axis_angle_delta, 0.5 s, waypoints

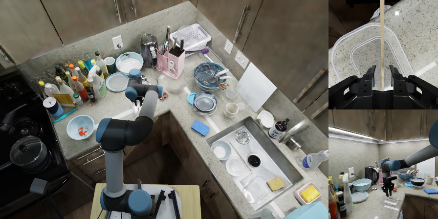R 671 59 71, -16 1 -99, 6 100 0, 23. Camera -182 -126 1450, 51 0 -86, 0 -100 0

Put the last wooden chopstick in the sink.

position: -0.4 0.0 -2.3; rotation: 0.92 -0.32 0.21 0.3; gripper: 0.0
